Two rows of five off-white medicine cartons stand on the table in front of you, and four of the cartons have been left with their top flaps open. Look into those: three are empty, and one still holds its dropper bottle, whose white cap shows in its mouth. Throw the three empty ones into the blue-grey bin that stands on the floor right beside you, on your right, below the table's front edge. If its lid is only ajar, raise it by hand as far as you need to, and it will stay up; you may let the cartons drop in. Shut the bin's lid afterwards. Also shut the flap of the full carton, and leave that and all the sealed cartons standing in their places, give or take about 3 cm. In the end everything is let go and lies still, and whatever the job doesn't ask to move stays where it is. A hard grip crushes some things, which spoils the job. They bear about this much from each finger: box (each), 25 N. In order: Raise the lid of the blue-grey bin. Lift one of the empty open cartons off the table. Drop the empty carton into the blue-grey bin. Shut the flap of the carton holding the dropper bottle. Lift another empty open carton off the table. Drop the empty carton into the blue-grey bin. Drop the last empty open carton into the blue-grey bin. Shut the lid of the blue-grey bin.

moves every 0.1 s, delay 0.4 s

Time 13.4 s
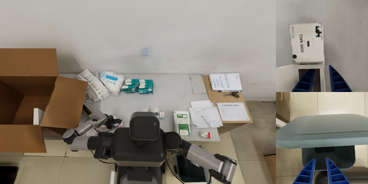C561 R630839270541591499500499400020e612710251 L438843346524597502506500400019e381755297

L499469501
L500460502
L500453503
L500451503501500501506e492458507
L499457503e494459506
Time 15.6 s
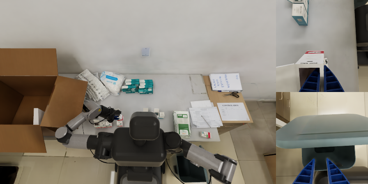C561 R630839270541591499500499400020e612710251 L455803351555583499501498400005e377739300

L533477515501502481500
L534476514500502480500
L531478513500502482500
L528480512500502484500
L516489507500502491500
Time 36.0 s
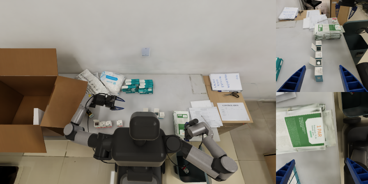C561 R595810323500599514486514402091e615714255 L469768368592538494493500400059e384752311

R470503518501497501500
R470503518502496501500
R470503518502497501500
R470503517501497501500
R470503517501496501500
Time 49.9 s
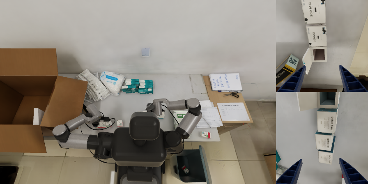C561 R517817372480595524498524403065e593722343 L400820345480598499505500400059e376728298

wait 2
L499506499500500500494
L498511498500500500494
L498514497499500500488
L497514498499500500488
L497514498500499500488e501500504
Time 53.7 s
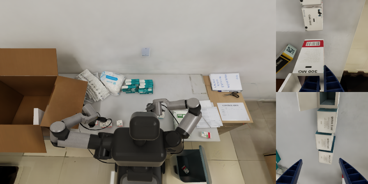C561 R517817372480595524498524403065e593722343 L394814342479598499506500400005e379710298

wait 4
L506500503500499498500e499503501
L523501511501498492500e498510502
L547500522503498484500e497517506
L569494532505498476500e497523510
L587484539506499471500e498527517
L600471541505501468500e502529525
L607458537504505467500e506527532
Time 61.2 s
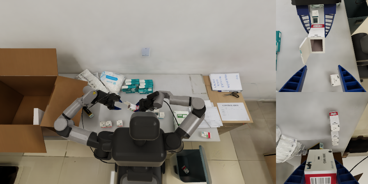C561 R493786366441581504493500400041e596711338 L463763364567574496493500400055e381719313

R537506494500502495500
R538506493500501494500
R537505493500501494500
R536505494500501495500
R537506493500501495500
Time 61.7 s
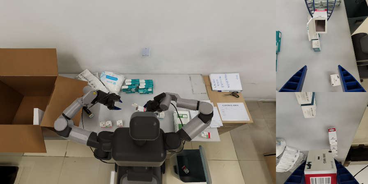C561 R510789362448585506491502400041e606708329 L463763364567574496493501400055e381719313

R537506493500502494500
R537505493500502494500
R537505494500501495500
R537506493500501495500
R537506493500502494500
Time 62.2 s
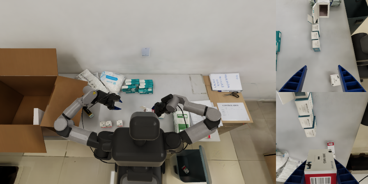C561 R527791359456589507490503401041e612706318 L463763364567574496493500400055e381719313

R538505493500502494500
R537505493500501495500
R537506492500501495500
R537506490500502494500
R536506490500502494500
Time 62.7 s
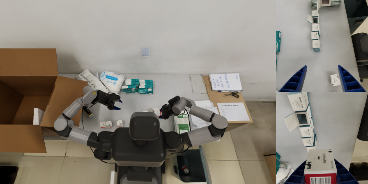C561 R547793355466594508489505401041e617704305 L463763364567574496493500400055e381719313

R535506488500501495500
R536506486500501495500
R535507484499502495500
R533507482500502495500
R532507480500501495500
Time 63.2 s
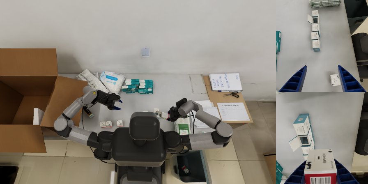C561 R564796350474596509488506401041e619703292 L463763364567574496493500400055e381719313

R531507479500501496500
R530507478500502496500
R529507475500502496500
R527507475500501496500
R526507474500501497500
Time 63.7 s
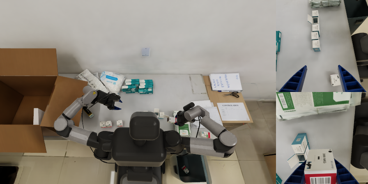C561 R580799341482598510487508401041e618701279 L463763364567574496493500400055e381719313

R525507472500501497500
R524508470500502497500
R521508469500501497500
R520508468500501497500e486500469
R519507468e485501469
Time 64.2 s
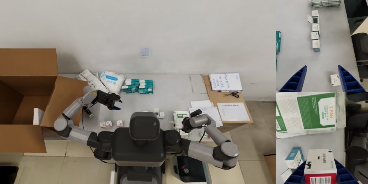C561 R593802328489599511487509401041e614698264 L463763364567574496493500400055e381719313

R519507469500502498500
R520507469501502497500
R520507468500501497500
R519508467500502498500
R520509468500502497500
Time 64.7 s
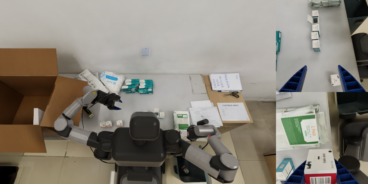C561 R601806314493599512487511401041e608697251 L463763364567574496493500400055e381719313

R519511467500502497500
R518512468500501497500
R518514468499501497500
R516516469499501497500
R515518471499500497500
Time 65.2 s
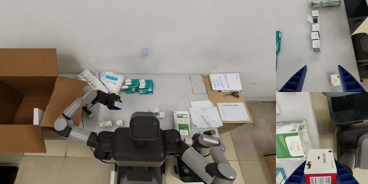C561 R611810298498599513487513402041e598697240 L463763364567574496493500400055e381719313

R513521472499500497500
R512522473499500497500
R510524474498500497500
R510526475498499496500
R507529477498499497500
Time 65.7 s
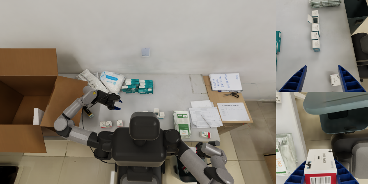C561 R619819283504599512489513401041e594700235 L463763364567574496493500400055e381719313

R505530479498499497500
R504531481498499497500
R503530482498499497500
R502519489
R502516491499500498500
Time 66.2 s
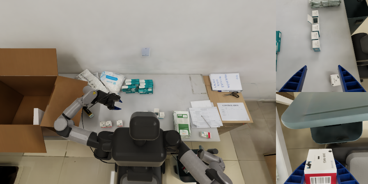C561 R623832271510599509492510401041e594707232 L463763364567574496493500400055e381719313

R504517490
R501518488499500499500
R502512492
R501510494499499499500
R502509494
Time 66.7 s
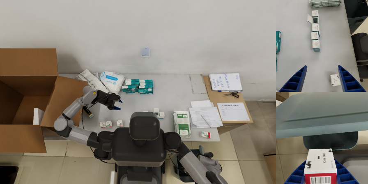C561 R625843264514599507494508400041e594716230 L463763364567574496493501400055e381719313

R501509494499500499500
R502507494
R501506495499500499500
R501506495
R500506496
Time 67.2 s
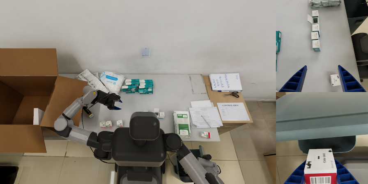C561 R625848261516599506496506400041e594721228 L463763364567574496493501400055e381719313

R501505495
R501503497
R500501498
hold
hold
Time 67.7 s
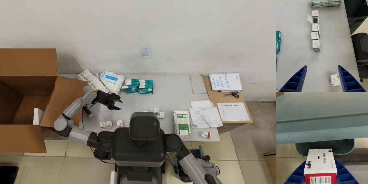C561 R626851259517598505496506400041e593724228 L463763364567574496493501400055e381719313

R500499499500500499515
R500498499500500499515
R500495499500500500510
R501493499
R497486513
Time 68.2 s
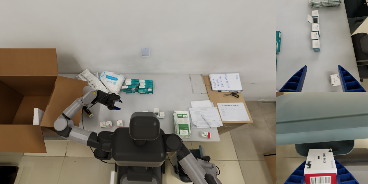C561 R626851259517598505496506400045e593724228 L463763364567574496493501400055e381719313

R491480526501501501500
R485473540502501503494
R483470543502501503494
R483468548503500503488
R482468546502500503491
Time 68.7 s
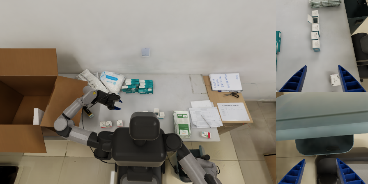C561 R623846264516599505494506400055e593721228 L463763364567574496493501400055e381719313

R483468546502500502489
R482468547503500502494
R482468548503500503491e519489521
R483468548503500503494e522490524
R485472541502499502492
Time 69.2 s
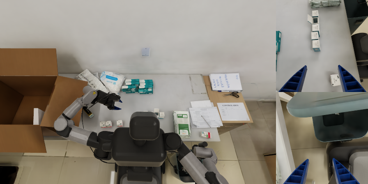C561 R614831286510599508490509401039e598716233 L463763364567574496493501400055e381719313

R487475537502499501495
R487480534501499501493
R486483532501499501500
R483487530501499502495
R481490530
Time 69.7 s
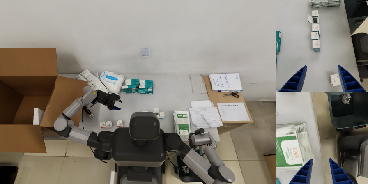C561 R606817307504599511487512402026e607713242 L463763364567574496493501400055e381719313

R479493529500498501500
R476495528500497502500
R475499527499497502500
R475502525499497502500
R474504524499497502500
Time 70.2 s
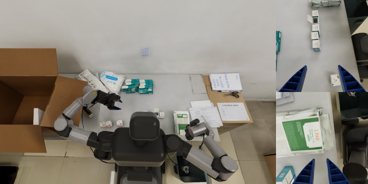C561 R597811322501599512486512402020e615713256 L463763364567574496493501400055e381719313

R474505523498497502500
R474505522498497502500
R474505522498497502500
R474505522498497502500
R475506523499497501500
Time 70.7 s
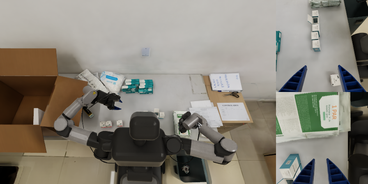C561 R584812335495599509489509401020e621710279 L463763364567574496493501400055e381719313

R475506523499497501500
R474506522498497502500
R474505523498497502500
R474505524499497502500
R474505524499497502500
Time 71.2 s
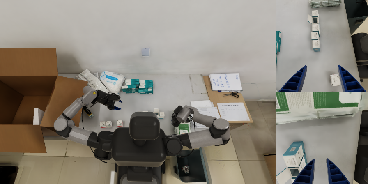C561 R571815346491599506493506400020e617704304 L463763364567574496493501400055e381719313

R475505523499497502500
R485503515
R486503513500499500500
R485503513499499501500
R483503514
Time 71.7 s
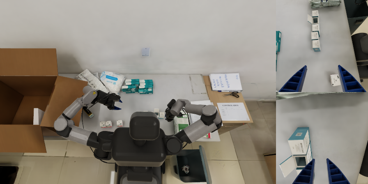C561 R558817358486599503496502400020e608702323 L463763364567574496493501400055e381719313

R490503510500499501500
R491502508
R492501508499499501500
R492501507
R494501506
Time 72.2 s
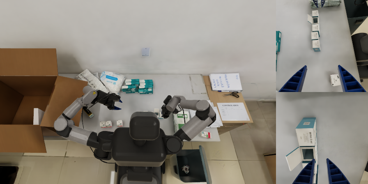C561 R551819364484599501498501400020e602703331 L463763364567574496493501400055e381719313

R495501504
R495501505
R495501505500499500500
R495501504
R497501502
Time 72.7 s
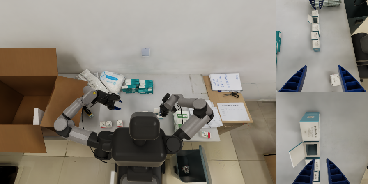C561 R548819367483599500499500400020e599704334 L463763364567574496493501400055e381719313

hold
hold
hold
R498509500
R497519500500501500500
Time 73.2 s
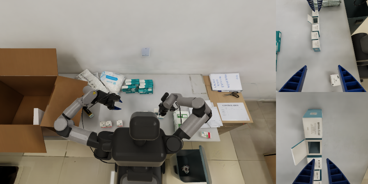C561 R547820368483599500500500400020e597705336 L463763364567574496493501400055e381719313

R497526497
R498528497499502500500
R497528497
R497529498
R497527498500500500494
R498524498500500500494
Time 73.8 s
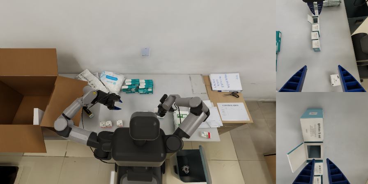C561 R545827369483598501498500400020e595709339 L463763364567574496493501400055e381719313

R500516498499500499490
R500510498499500499491
R500505499500500500495
R501502499
R501502499
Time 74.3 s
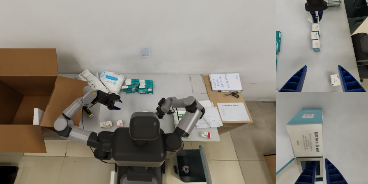C561 R543840368483598501497500400011e591716344 L463763364567574496493501400055e381719313

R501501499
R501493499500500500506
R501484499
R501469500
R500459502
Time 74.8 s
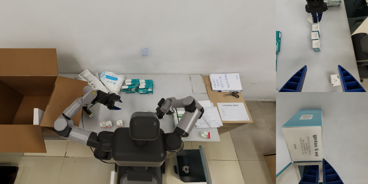C561 R543841368483598501497500400005e591716344 L463763364567574496493501400055e381719313

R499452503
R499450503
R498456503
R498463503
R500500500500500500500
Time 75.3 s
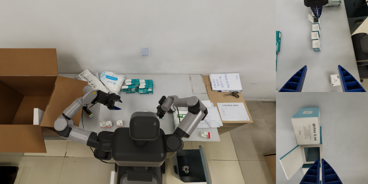C561 R543826367483599500497499400002e594709340 L463763364567574496493501400055e381719313

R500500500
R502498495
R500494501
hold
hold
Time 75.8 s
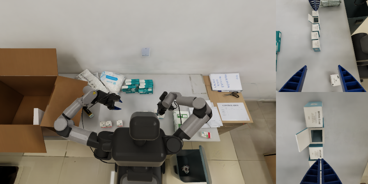C561 R543815367483599499497499400002e598702335 L463763364567574496493501400055e381719313

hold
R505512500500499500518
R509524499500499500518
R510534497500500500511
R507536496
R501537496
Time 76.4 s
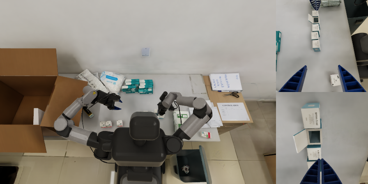C561 R543815368482598500498500400009e597704335 L463763364567574496493501400055e381719313

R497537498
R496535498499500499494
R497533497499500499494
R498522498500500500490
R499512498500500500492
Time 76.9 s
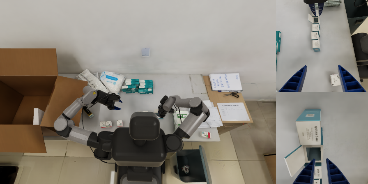C561 R545830368482598501498501400019e596710339 L463763364567574496493501400055e381719313

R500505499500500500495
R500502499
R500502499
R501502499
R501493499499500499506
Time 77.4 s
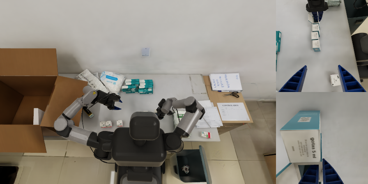C561 R543840367482598501498501400005e592717343 L463763364567574496493501400055e381719313

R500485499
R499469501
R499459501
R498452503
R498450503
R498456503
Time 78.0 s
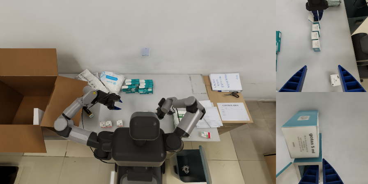C561 R544835366484599499498499400005e593713341 L463763364567574496493501400055e381719313

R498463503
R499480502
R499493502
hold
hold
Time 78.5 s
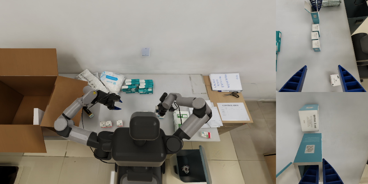C561 R544815366483599499498499400005e598703335 L463763364567574496493501400055e381719313

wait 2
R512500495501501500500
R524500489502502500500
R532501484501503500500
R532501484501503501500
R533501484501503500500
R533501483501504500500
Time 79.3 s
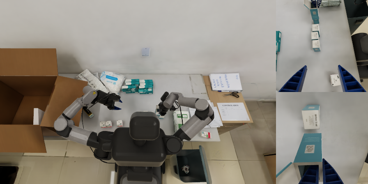C561 R548811365483599502497501400005e602701329 L463763364567574496493501400055e381719313

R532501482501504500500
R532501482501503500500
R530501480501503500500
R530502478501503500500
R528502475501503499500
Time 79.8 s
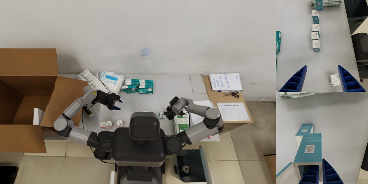C561 R564811357484598506492504400005e613703312 L463763364567574496493501400055e381719313

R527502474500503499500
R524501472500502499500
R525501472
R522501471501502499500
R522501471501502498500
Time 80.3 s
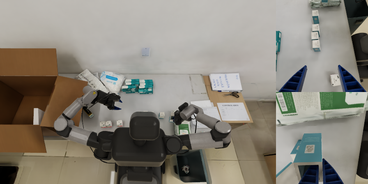C561 R579812346485599508489507401005e620706291 L463763364567574496493501400055e381719313

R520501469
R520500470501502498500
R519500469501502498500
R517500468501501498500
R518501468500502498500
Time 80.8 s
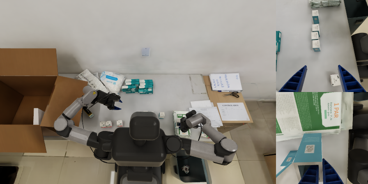C561 R589812332488599510488508401005e620710271 L463763364567574496493501400055e381719313

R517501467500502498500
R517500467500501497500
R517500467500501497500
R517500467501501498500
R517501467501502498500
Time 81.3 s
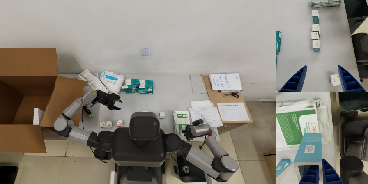C561 R598812315492599511487510401005e611711249 L463763364567574496493501400055e381719313

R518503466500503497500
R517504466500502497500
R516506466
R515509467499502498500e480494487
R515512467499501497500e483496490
